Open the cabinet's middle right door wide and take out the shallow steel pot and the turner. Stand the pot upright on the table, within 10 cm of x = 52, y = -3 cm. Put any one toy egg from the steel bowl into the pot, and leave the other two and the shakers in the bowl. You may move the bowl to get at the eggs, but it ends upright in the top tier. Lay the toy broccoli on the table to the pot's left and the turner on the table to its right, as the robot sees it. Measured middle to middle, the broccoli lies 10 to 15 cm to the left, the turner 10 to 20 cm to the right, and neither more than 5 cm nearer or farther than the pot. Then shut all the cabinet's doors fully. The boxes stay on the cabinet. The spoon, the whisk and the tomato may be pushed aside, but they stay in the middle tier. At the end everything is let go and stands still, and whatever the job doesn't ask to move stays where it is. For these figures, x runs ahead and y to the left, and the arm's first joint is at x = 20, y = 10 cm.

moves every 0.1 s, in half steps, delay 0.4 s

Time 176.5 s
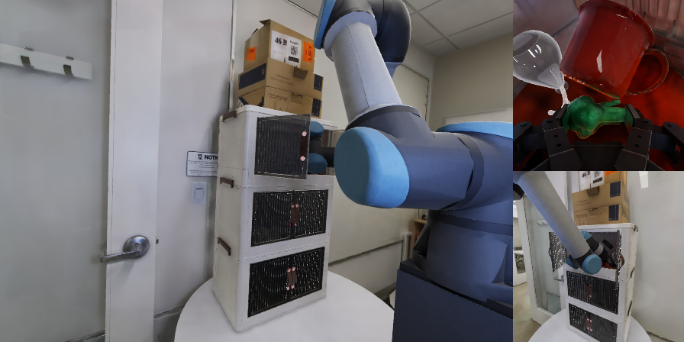C503 R550514500497562578594528482057

R537418342541462486490
R529428328530460488490
R519442320520460487490
R506484321507456489490
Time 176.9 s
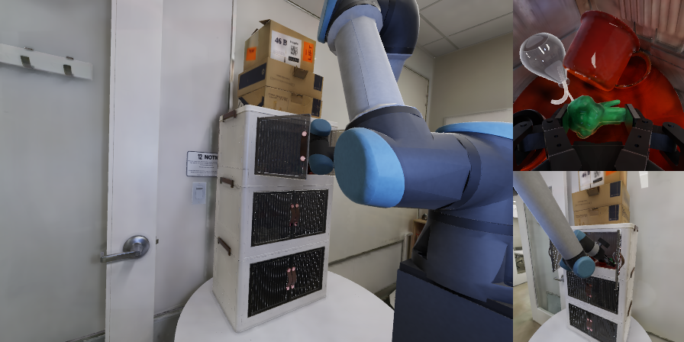C503 R553509490493553585596526492057

R495522326497454488490
R475574341485448488490
R462616354477442486490
R451650373472436485490
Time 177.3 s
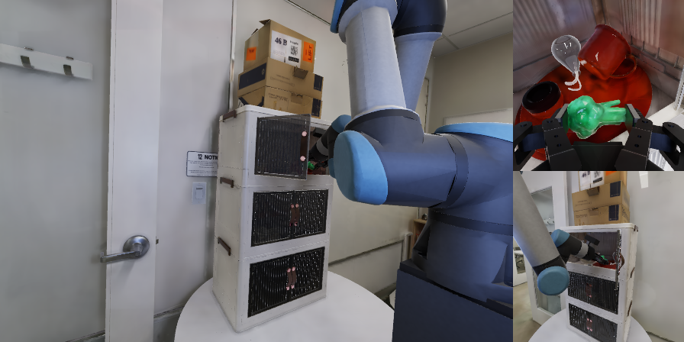C503 R557502470481544588597521511057

R444672389467432485490
R442686400467430485490
R441694407467430485490
R442698409467428485490
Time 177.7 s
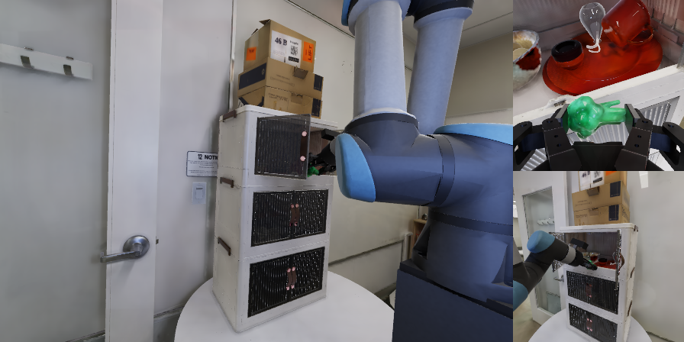C503 R554513451465552578594517530057

R445702409469428484490
R448704410470426483490
R450704409473424484490
R454704408475424483490
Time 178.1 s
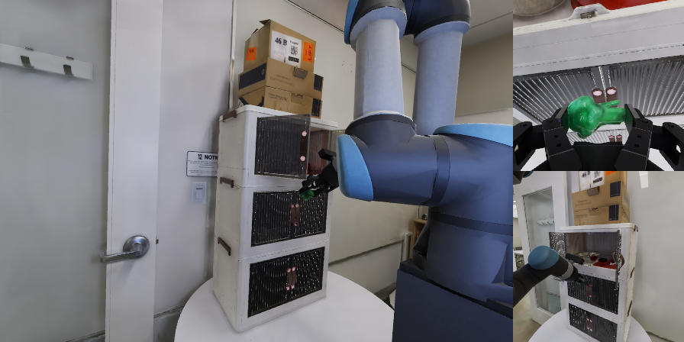C503 R547535439449565557583517554057

R459704408475422483490
R462704406477422482490
R465706406477422482490
R468706407479424482490
